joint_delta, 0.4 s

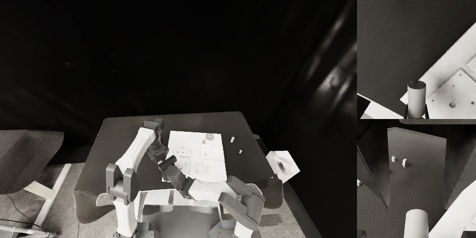R joints 55 102 49 30 18 8, 309 108 70, 76 53 -38, 58 -82 0, 30. L joints -17 112 108 -82 -4 -52, 334 124 142, 7 5 -100, 57 -82 0, 55. Camera -58 20 865, 70 0 -72, -2 -100 -2

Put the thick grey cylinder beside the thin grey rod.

R500501501500500500470 L501497476525499502500
